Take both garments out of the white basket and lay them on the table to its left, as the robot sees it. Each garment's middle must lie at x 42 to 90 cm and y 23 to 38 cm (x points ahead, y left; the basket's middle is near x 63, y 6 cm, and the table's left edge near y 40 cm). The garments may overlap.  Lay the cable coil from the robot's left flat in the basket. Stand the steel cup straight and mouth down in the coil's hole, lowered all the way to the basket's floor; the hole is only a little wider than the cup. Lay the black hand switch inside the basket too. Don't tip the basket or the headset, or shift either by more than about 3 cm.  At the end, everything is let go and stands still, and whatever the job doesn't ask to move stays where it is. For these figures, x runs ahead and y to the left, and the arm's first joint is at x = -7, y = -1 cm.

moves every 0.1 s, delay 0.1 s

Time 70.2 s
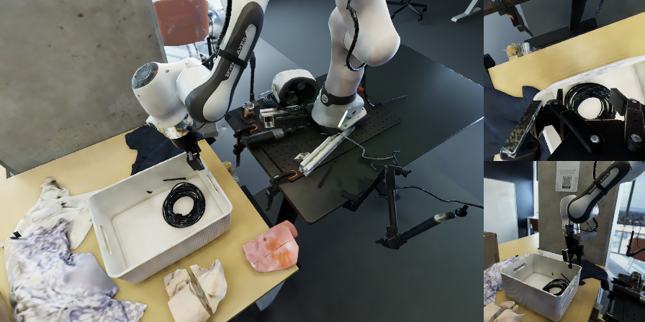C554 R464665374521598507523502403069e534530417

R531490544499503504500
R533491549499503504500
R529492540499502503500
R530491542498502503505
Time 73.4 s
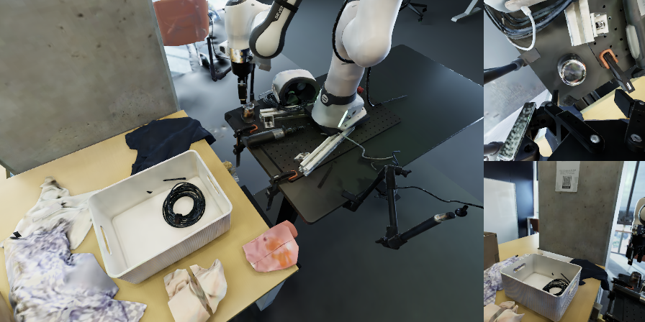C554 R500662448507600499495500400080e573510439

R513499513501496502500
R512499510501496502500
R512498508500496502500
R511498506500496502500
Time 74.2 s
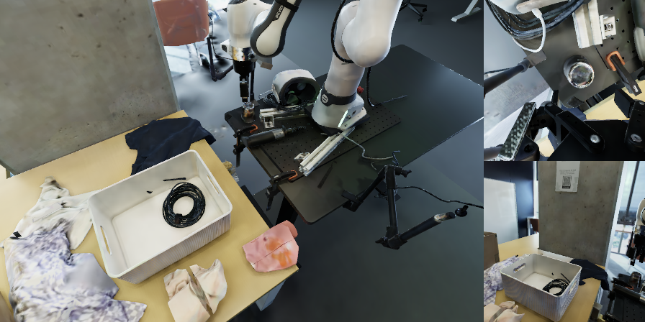C554 R501663451506600499496500400080e573510440

R507497502
R504497500
R501498500
hold
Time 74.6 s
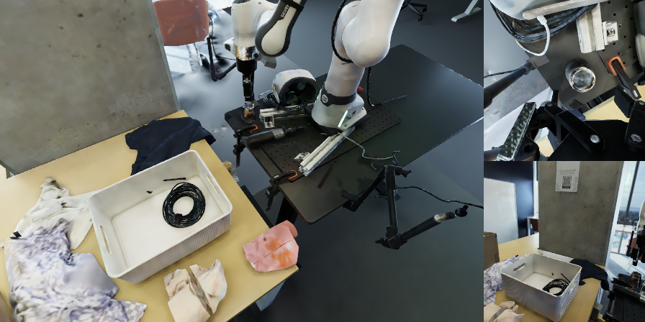C554 R503662452505600500498500400080e576510440

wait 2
R499502500
R499502500
R499502500
R499502500
R499502500
R499502500
hold
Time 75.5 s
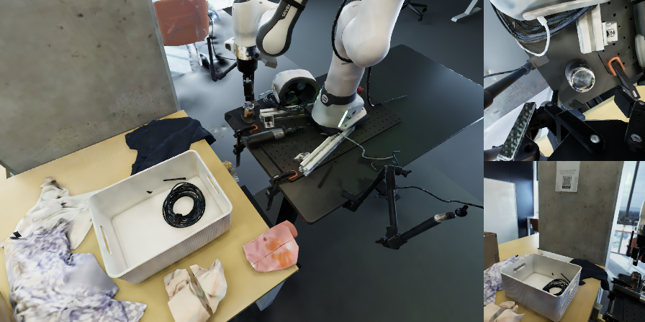C554 R504662452505600500498500400080e577510440

R498500500
R497500500
R498499500
hold
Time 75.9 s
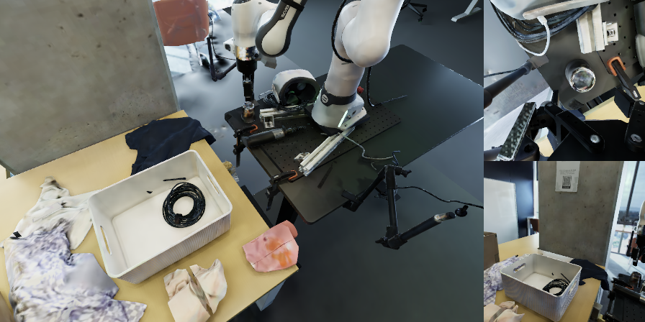C554 R503662452505600500499500400080e576510440

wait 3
R500514499
R500525498
R499531498
R500534498
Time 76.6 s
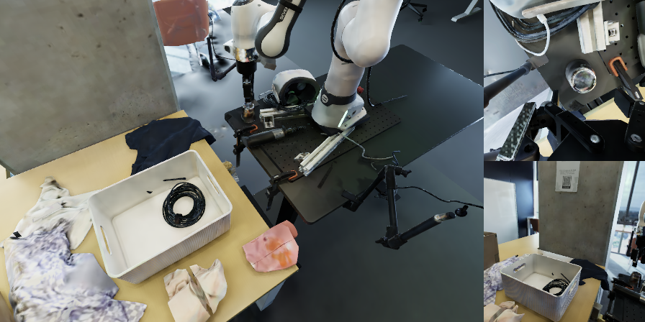C554 R503664452506600501499501400080e573510440

R500531498
R499526498
R497518498
R497514497
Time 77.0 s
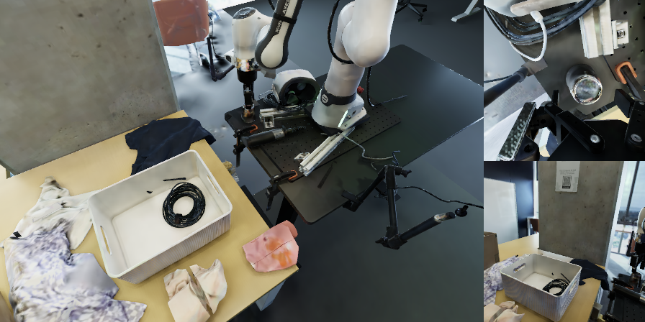C554 R505673452507600501499501400080e563512441

R497512498
R498511498
R498511498
R498511498
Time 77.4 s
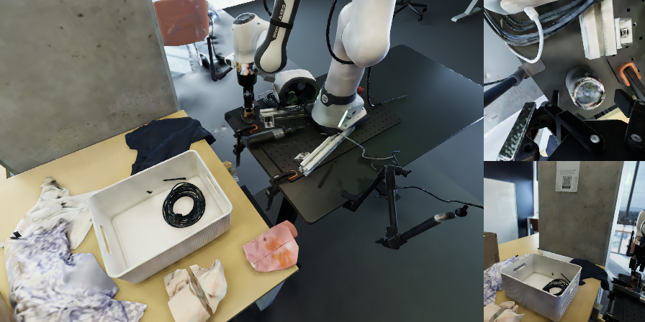C554 R505676452507600501498501400080e558514441

R498512499
R498509499
R498506500
R498503500
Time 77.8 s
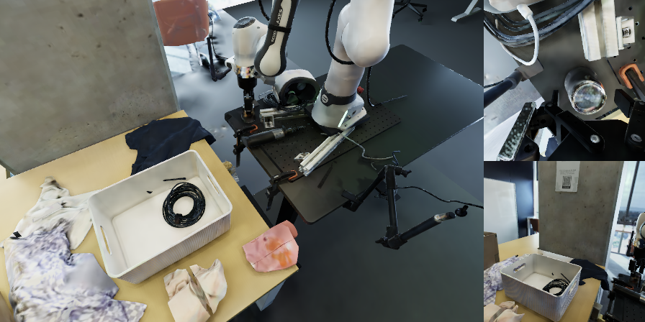C554 R505679451507600501498501400080e555515441

R498502500
R498501500
hold
hold
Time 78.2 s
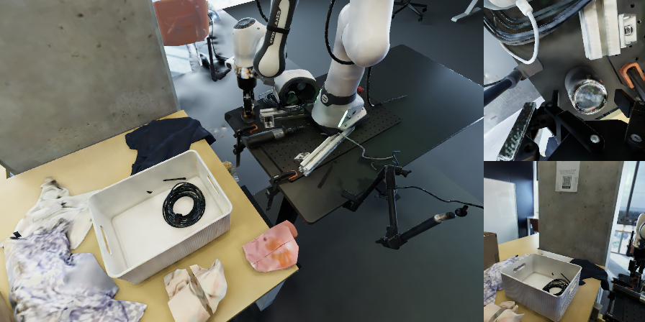C554 R504679451506600501498501400080e554515441

hold
hold
R501500498
R501499499
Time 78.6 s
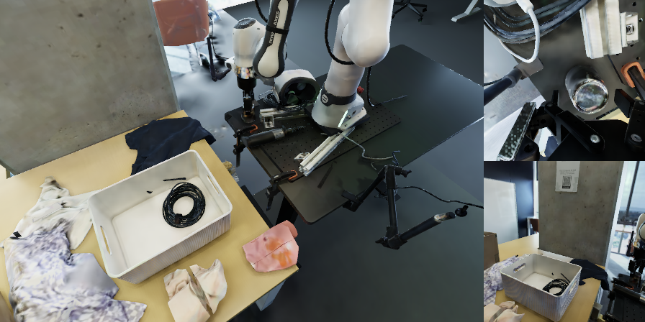C554 R504680452505600500498500400080e554516441

hold
hold
hold
hold
R501499501500500500460
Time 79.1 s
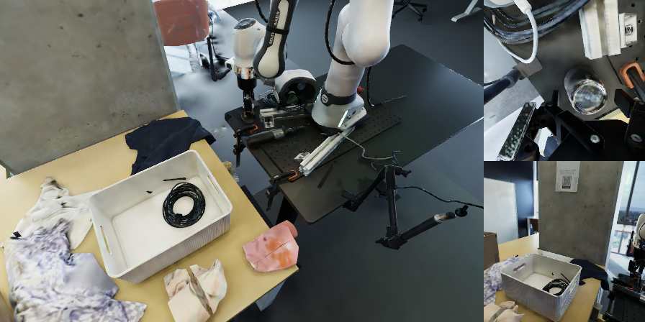C554 R504680451505600500499500400080e554516440

R501499501500500500460
R500499501500500500460
R500499501500500501460
R500499500500500501460
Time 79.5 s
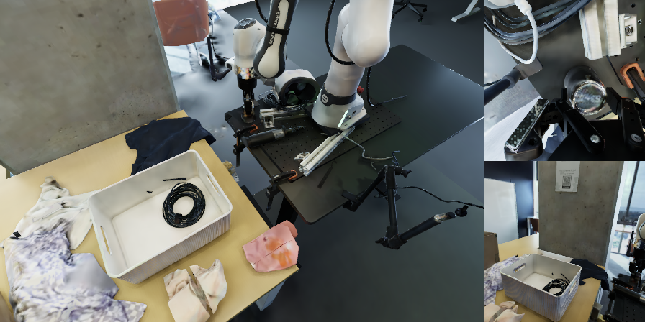C554 R504680451505600500498500400056e554516440

R500499500500500500460
R501499500500500500460
R501499500500500500460
hold
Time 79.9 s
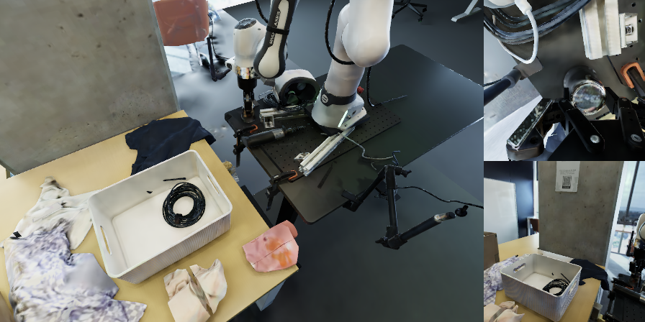C554 R504679451505600500498501400053e554515440

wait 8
R498477498
R496455496
R492442479
R487436463
